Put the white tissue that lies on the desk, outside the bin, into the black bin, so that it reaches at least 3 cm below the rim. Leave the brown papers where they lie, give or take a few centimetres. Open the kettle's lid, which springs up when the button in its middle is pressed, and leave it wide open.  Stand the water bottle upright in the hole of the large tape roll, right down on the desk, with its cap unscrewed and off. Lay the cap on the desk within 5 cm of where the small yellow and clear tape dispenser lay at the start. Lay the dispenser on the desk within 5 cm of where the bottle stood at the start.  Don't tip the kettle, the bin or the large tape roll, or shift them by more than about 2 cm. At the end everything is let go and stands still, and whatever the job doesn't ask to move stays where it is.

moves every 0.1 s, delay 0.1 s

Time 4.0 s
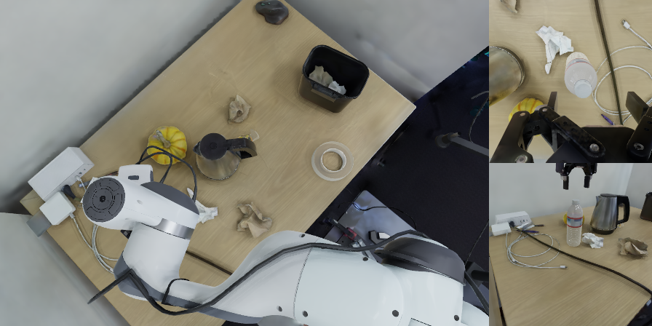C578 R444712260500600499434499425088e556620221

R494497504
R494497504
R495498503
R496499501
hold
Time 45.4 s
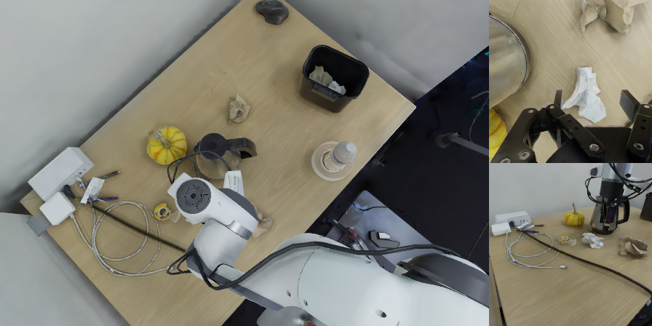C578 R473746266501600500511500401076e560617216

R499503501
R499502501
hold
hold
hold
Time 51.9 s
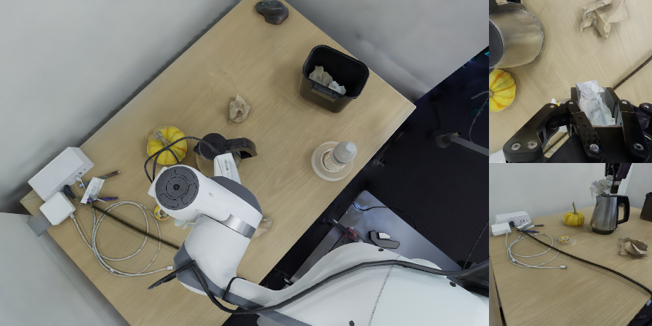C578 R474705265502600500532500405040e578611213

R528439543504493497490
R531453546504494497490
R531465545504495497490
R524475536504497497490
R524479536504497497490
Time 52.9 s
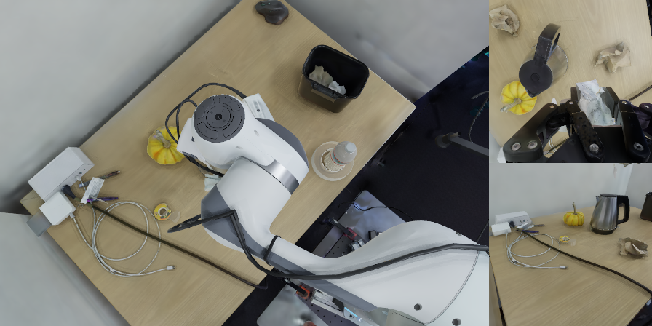C578 R494689288504600502545500411040e586610213

R532480542504496497490
R527481536504497497490
R528481537504497497490
R529481538504496497490
R533480542504496497490
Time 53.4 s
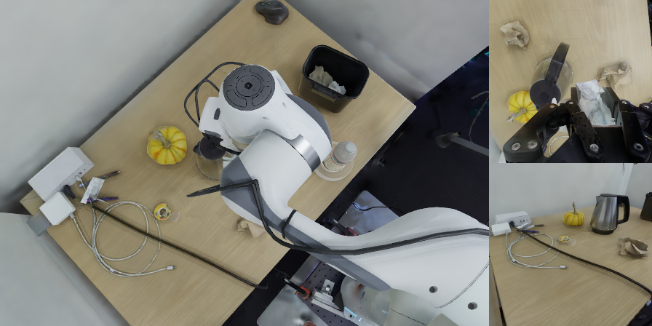C578 R504687299504600504551501414040e588610214

R528481537503497497490
R529481538503497497490
R530481539503497497490
R532481543503496496490
R527482538503497496490
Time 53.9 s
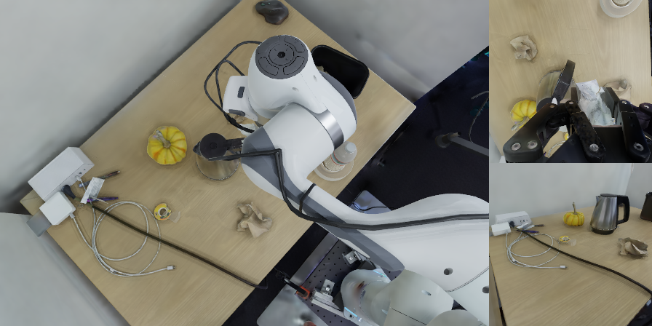C578 R515684310503600504556502417040e590610215

R527483540504497496490
R528483542504497495490
R532483546504497495490
R527484541503498495490
R528484542503497495490
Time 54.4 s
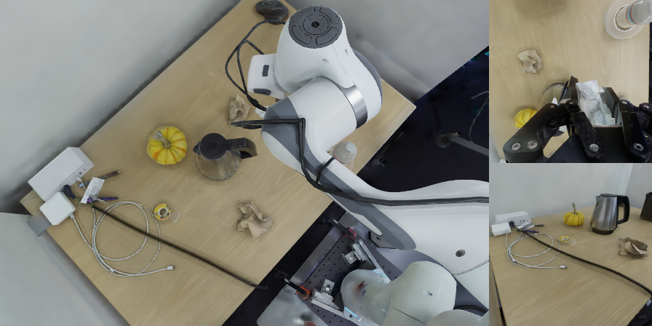C578 R526682321503600506561503421040e589610217

R528484543503497495490
R531483546503497495490
R525484540502498495490
R526483540502498496490
R525483541502497496490
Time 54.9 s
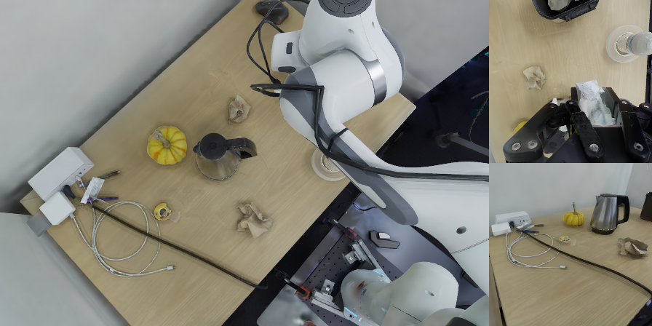C578 R536680332505600508565503424040e587611220

R528483545502497496490
R523484539501498497490
R524484539501498497490
R525483541501497497490
R528482544502496496490
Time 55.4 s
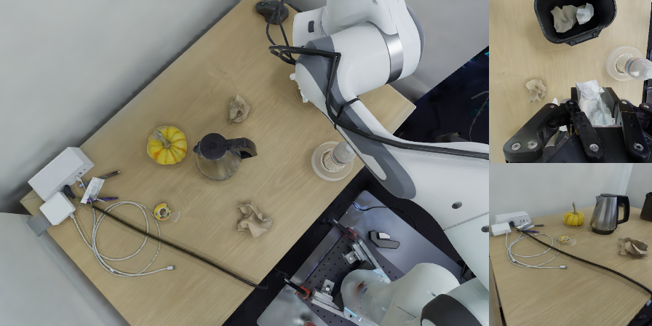C578 R546678343505599509570503428040e583612225

R523483538502497496490
R524485539501497496490
R524485540501497496490
R528485545501497496490
R523486539501498496490
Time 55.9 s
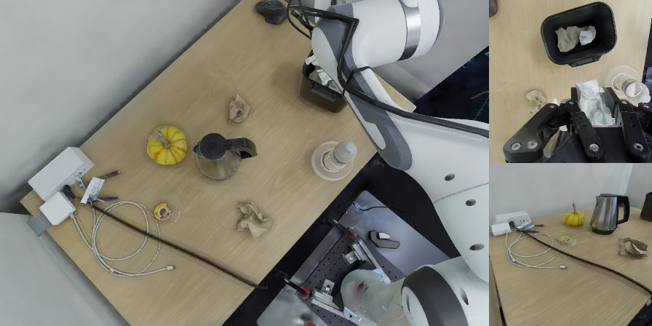C578 R557677354506599510574503433040e579615231

R523493539502497496490
R523500539502497496490
R526505542502496496490
R521502537502497496490
R517511534503497496490
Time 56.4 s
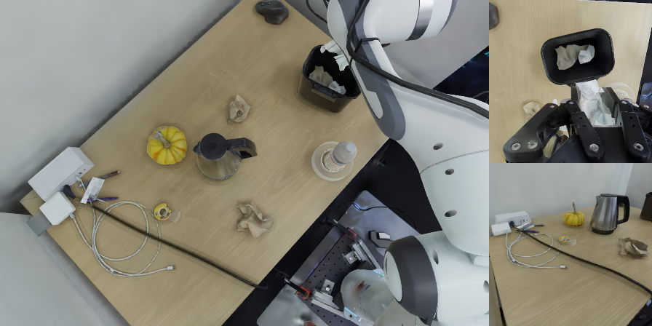C578 R567680364506599510577502437040e576619239

R512519531503496496490
R510528530503496496490
R507523525503497497490
R504528519503496498490
R500531514503496498490
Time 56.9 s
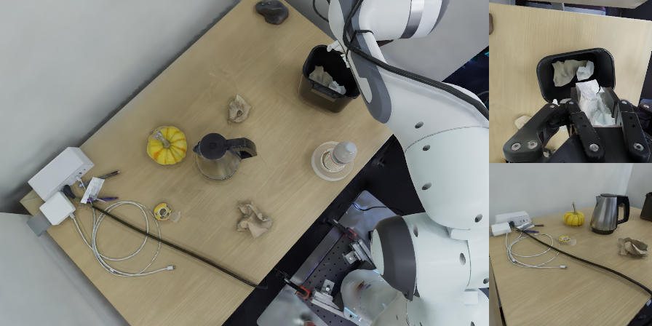C578 R572691371509599511580500441040e574622244

R498536511503495499490
R497528509503496499490
R497530508503496499490
R497532508503496499490
R497537508503496499490
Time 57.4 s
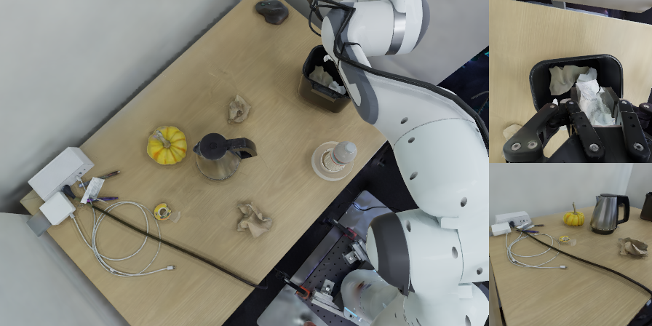C578 R573706372509599513584499445040e573624246

R497527508503497499490
R497528508
R496530509
R496530509
R497533509
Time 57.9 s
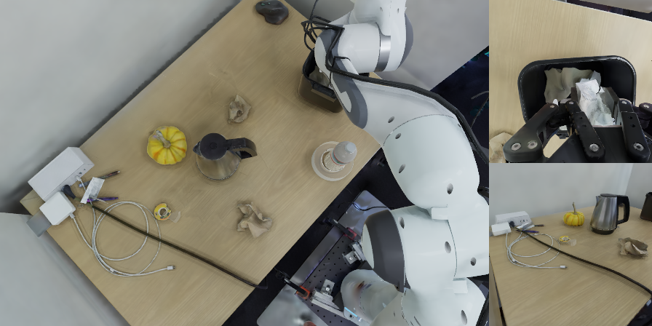C578 R573720372509599513585499448040e571625248

R497531510
R497528510
R496522511e501508512
R496514511e502506510
R497509511
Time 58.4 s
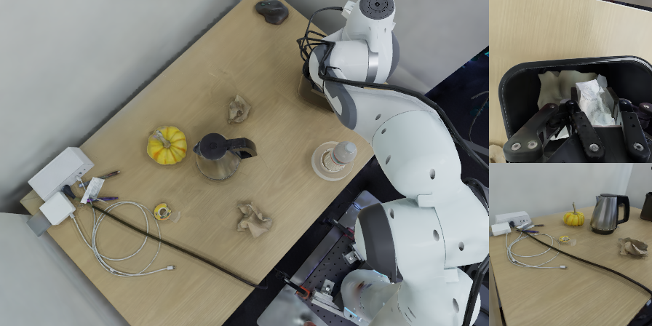C578 R572733371509599513585499448040e570628250

R499505511
R498504511
R497504511
R497505511
R497505511
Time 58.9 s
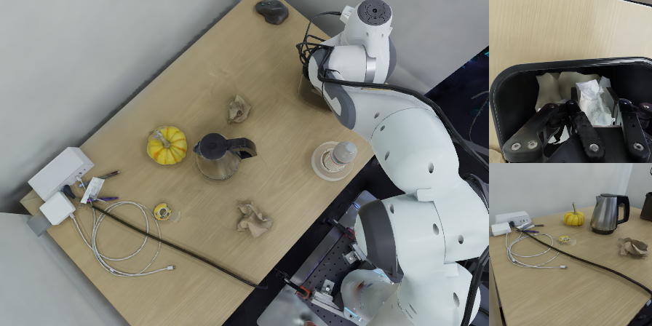C578 R573737371509599513585499448040e570629252

R497505511
R497502511
R497499511e504503505
R497497511e504502504
R498495511
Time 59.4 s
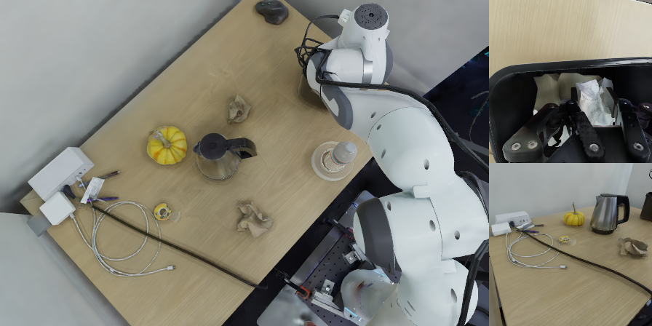C578 R572740371508599513585500448040e570629253

R499493510
R499492510
R498492509
R498493507
R499495505
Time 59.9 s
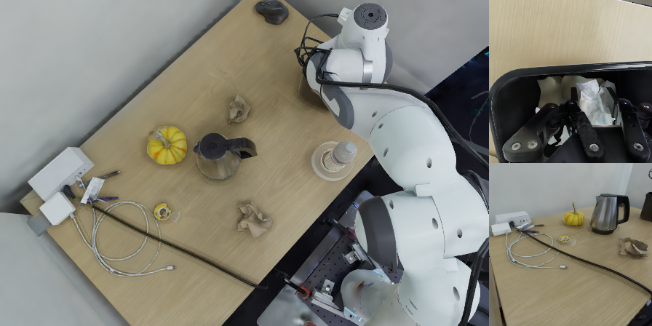C578 R572739374509598515585500448040e571630254

R501498502
hold
R501501499
R500502499
R499501499
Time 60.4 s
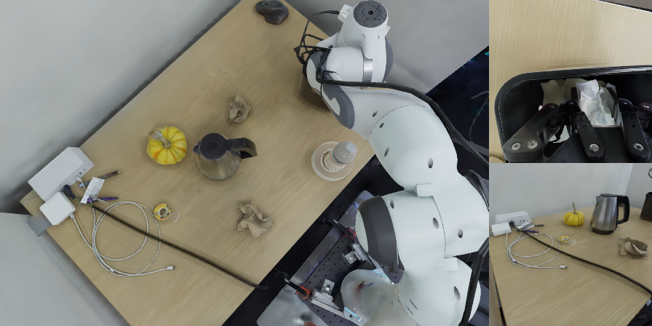C578 R572738374509598516585500448040e571630254

R499501499
R500501499
hold
hold
hold
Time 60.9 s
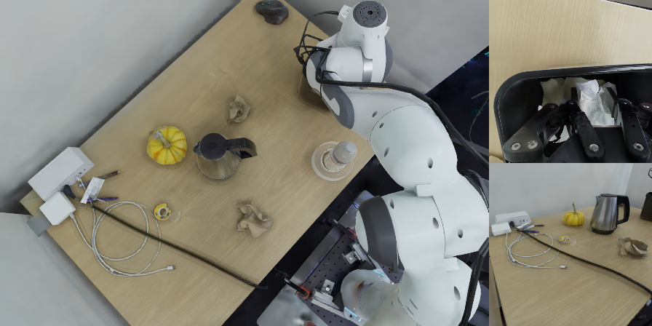C578 R572738374509598515585500448040e571630254

hold
R500501501500500500518
R500501501500500500518
R500501500500500500518
R500500500500500500512
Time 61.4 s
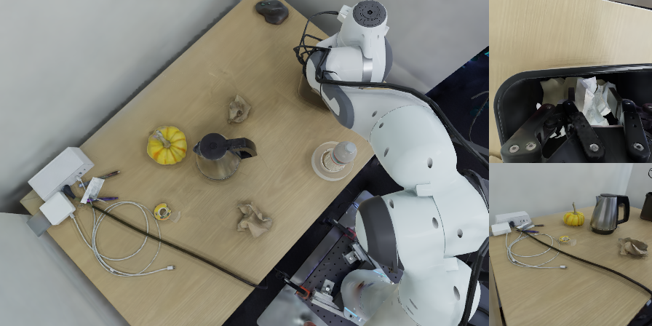C578 R572738374510598515585500448055e571630254

R500500500
hold
hold
hold
hold
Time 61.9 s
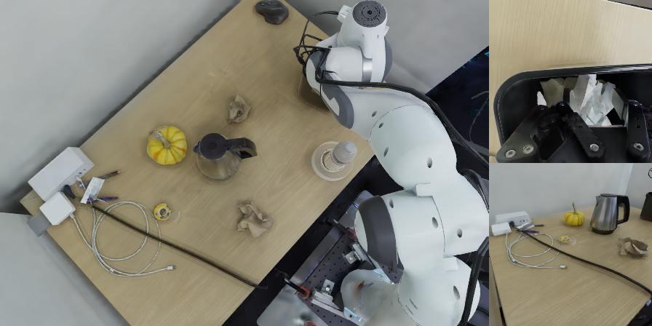C578 R572738374510598515585500448058e571630254

hold
hold
hold
R500490499
R499480497
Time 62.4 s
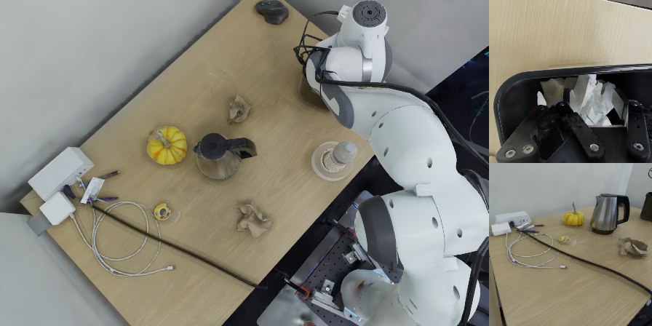C578 R572738374510598515585500448058e571629253

R497464494
R496450490
R496445487500507501500
R497446486500513502500
R499453481500519503500
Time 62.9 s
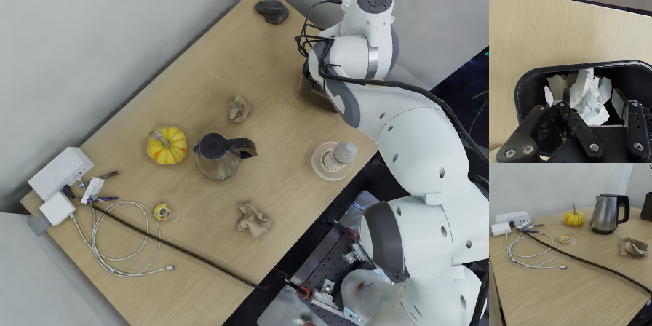C578 R571724374510598515582500443058e573626250

R500461477499522503500
R500470469499525503506
R500475463499526503506
R500482458500526503507
R500488452500526503500
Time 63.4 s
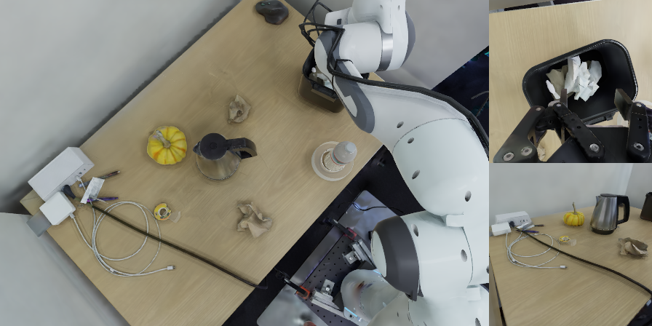C578 R571712367511599511560502420065e575621243

R500494448500526504500
R499497446500526505500
R499500445500525505505
R499502445500525505505
R499504445500525505506
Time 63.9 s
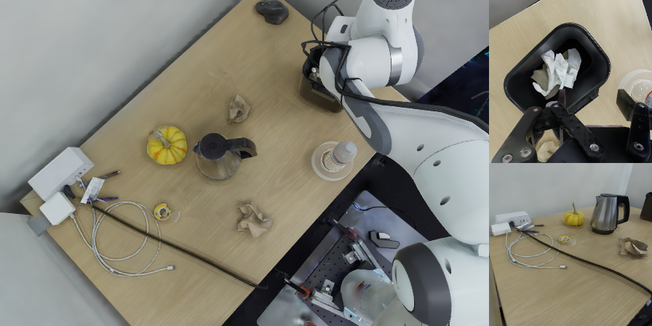C578 R571711353511599507530503405072e580616233

R498504445501525505500
R498505446501525505500
R497505447501525506500
R496505448502525506505
R496505449502525506505
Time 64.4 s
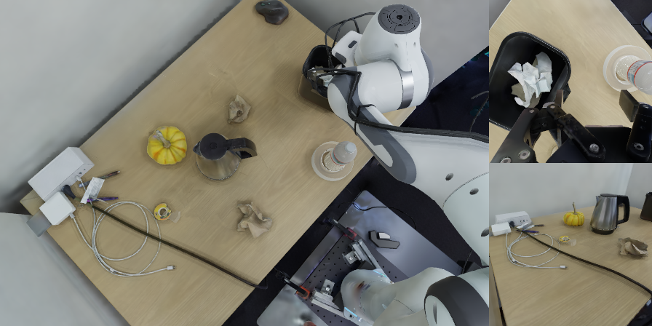C578 R573712338510599501495502400076e588612223

R494506449503525506506
R493506450503525506500
R494508450503525506500
R495508452503524505500
R497507463504517504500
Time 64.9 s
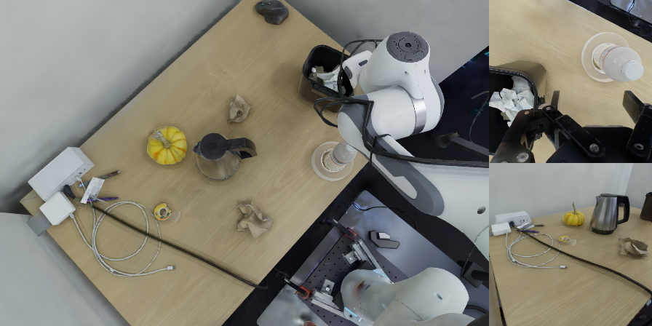C578 R572714323506600498461501408082e597610214

R497508467504515504500
R497509470504514504500
R497510472503513503500
R497509476503510503500
R497509480503508503500
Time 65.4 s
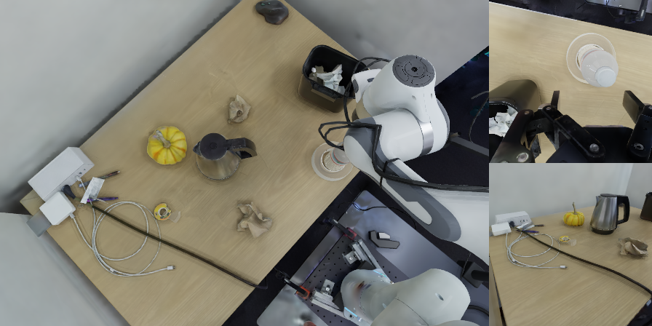C578 R572716314504600498444500417082e602610207

R497509484503507502500
R498510486503507502500
R497510487503507502500
R497511487503506502500
R497510487503506502500
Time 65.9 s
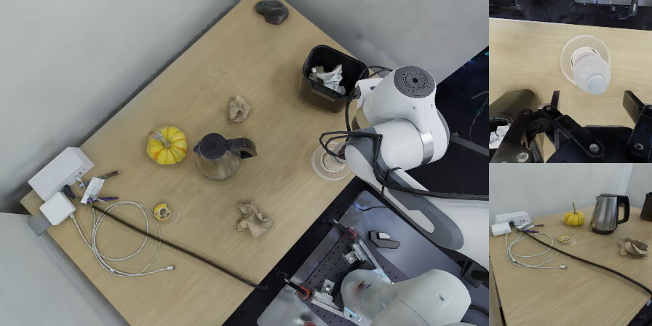C578 R572719311502600497436500423082e603610205

R497508489503504502500
R497505490503502502500
R497503492503500502500
R497502493503499502500
R497502493503499502500
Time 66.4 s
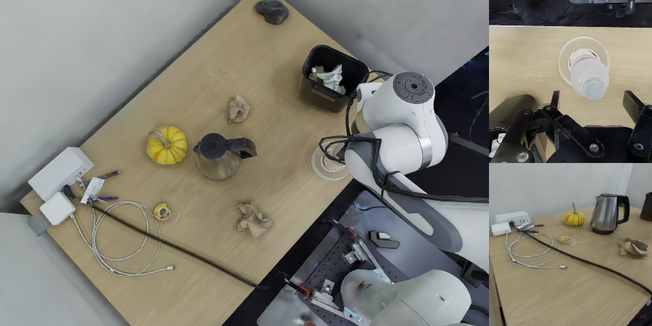C578 R572721310502600497433500426082e604610204

R496502493503499502500
R497502493
R498501495
R500500497
hold
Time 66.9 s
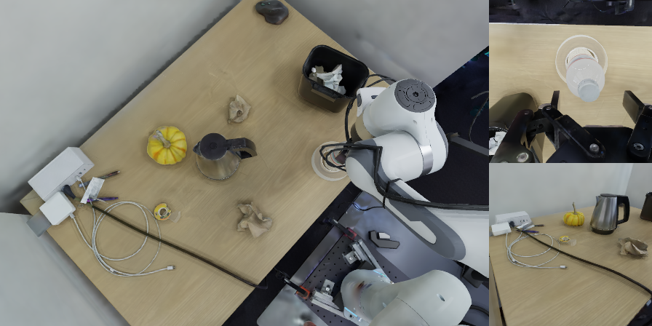C578 R571721308500600500433500425082e605610202

hold
hold
R500501502
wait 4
R500501502
R500501502
hold
R500500502
R500500502
R500499502
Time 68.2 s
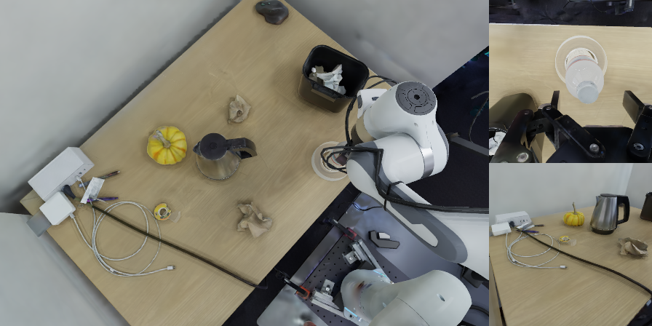C578 R571721308500600500433500425082e606610201

R500499502
R500498502
hold
hold
hold
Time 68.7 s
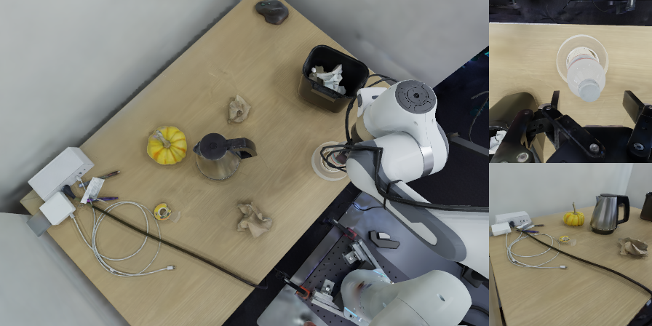C578 R571721309500600501433501425082e605610202

hold
hold
R502501498499500500478
R503502498499500500478
R503502498499500500471
R503501498500500500481
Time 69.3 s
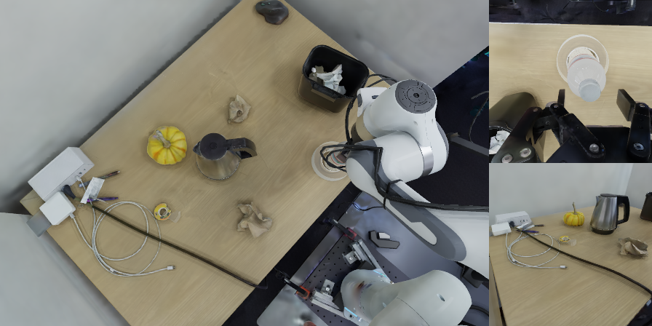C578 R572721309500600500433501425064e605610202

R503501498500500500490
R503501498
R503501498
R503501498
R502501498
R501501498
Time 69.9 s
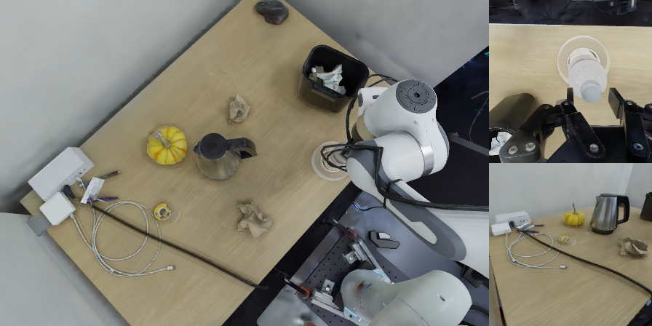C578 R572721309501600500433501426049e605610202

R500501498
R500500498
R500500498500500500460
R500499499500500500460
R500499499500500501460
R499499499500500501463
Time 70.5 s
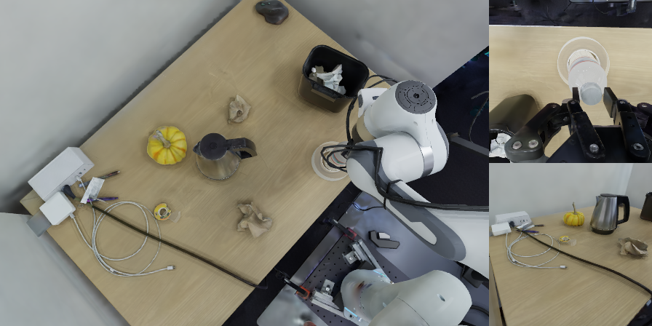C578 R572722308501600500433501426027e605610202

R499499499500500501472
R499499499500500501473
R499499499500500501473
hold
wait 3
R499499500500483500490
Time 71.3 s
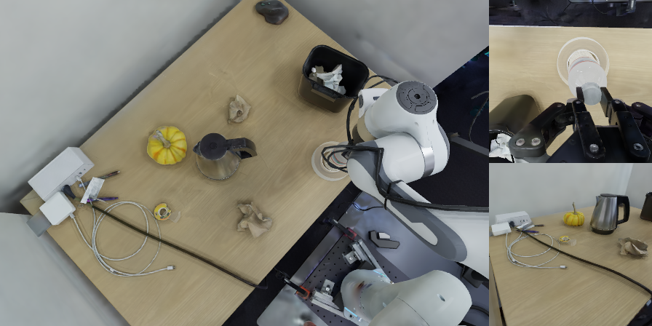C578 R573722308501600500433501426027e606610201

R499499500500466500490
R499499501500454500490
R499499500500448500490
R500499500500445499490
R500499501500444499490
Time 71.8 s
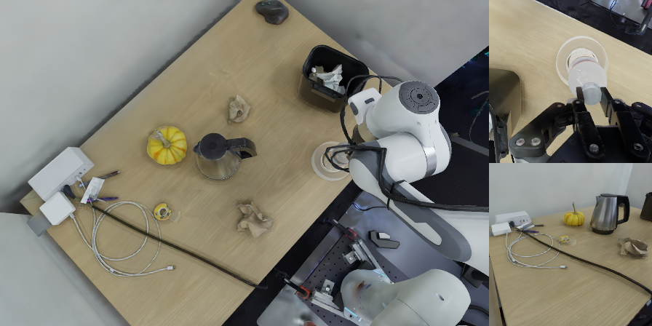C578 R572722308499600501480501402027e608611202

R500499501500443498490
R500499501500443498490
R500499501499443498490
R500499501499443498490
R500499502499443498490e514503510
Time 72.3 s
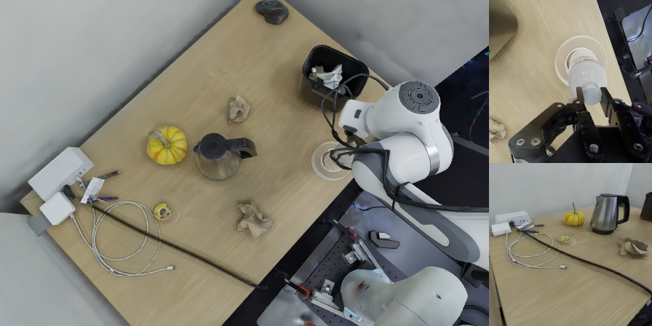C578 R572722307499600501550502413027e612612202

R500498502500444498490e515504510
R500496502499460498490
R500495501499477498490
R501491502499489498490
R500487503500495498490
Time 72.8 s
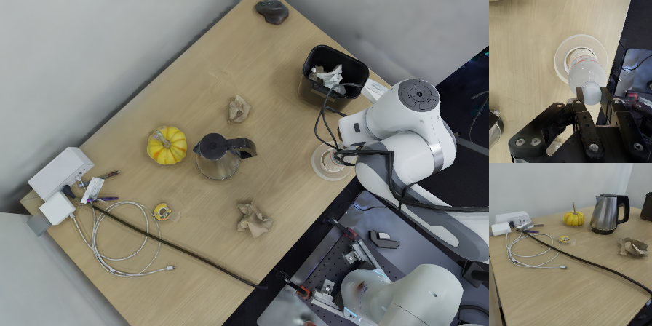C578 R572721307498600500584502445027e616613203

R500480504500497498490
R500474504
R500478504
R500484504
R500491504
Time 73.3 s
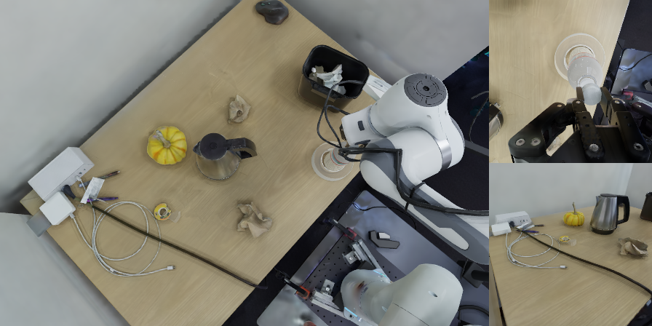C578 R572715307498600500584502446027e618613202

R500494504500499497490
R499496504
R499497504
R500500503
R501501503
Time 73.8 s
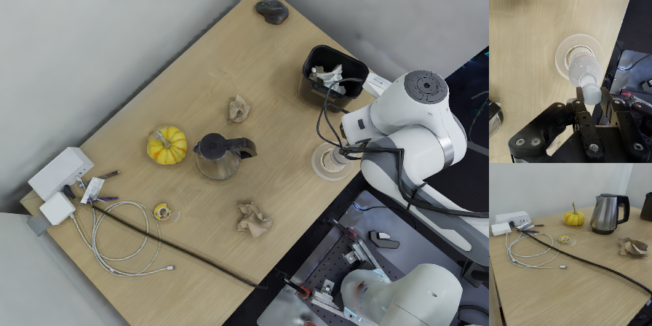C578 R572713307499600500585501448027e618613202

R501502502
R501502502
R500502501
hold
hold
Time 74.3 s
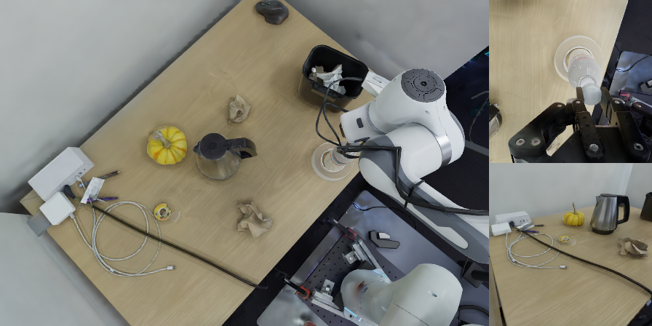C578 R572714308501600500585499448027e617613203

hold
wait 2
R489500504
R480501509500499501490
R467502515500498501490
R458505520500498501490
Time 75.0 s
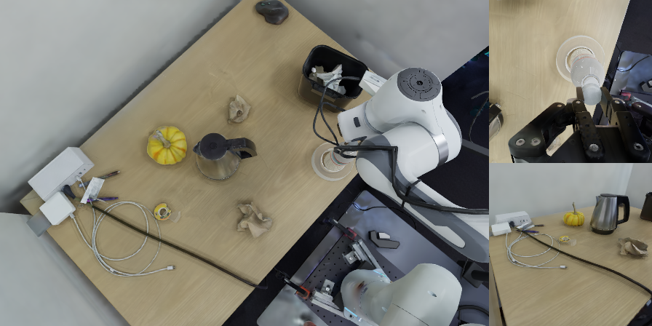C578 R569713309501600500586500448027e614612205

R456507523500498501490
R455508526500498500490
R456508527
R456508528500498500490
R469506523
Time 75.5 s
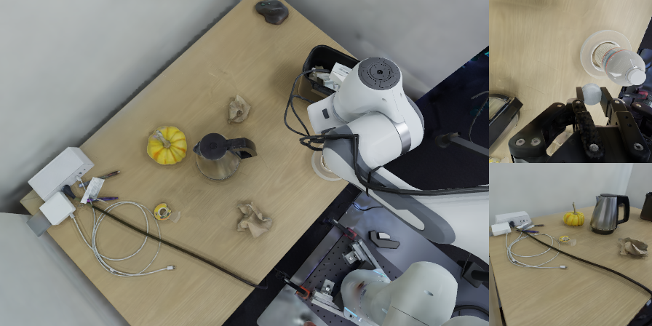C578 R551715315501600500587500450027e603611213

R469508524500497501490
R467509525500497501490
R462510526500496502490
R472509522500497501490
R471513523500497501490
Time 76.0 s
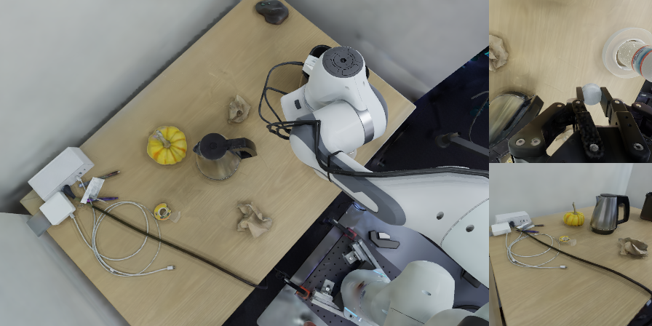C578 R538717321501600500588499453027e589611220

R469516524500497501490
R464518526501496501490
R473515522501497501490
R472520521501497500490
R470524521501497501490
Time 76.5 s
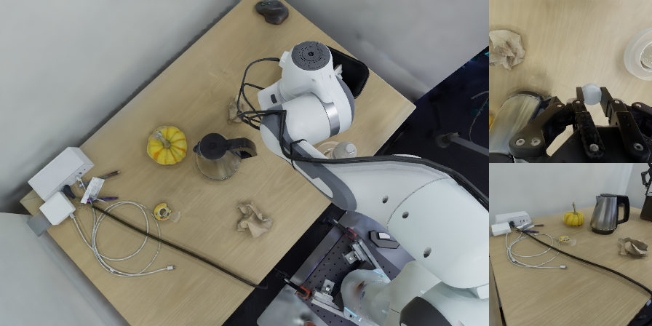C578 R527722326501600500589498455027e575614225

R466527522501496501490
R475522519501497501490
R477527518501497501490
R478532518501497502490
R476536517501496502490
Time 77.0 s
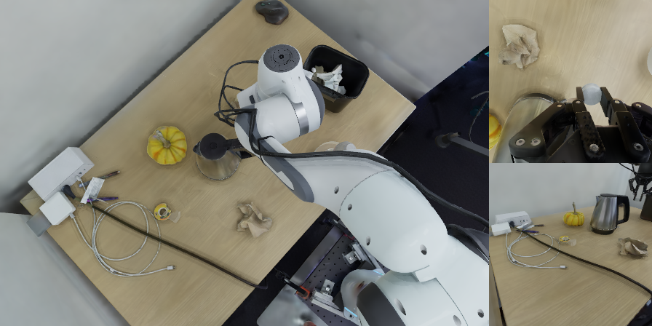C578 R516731329502600500591498458027e563619230

R484529516501497502490
R486533515500497502490
R486536514500497502490
R485541513501497502490
R490532512501498502490
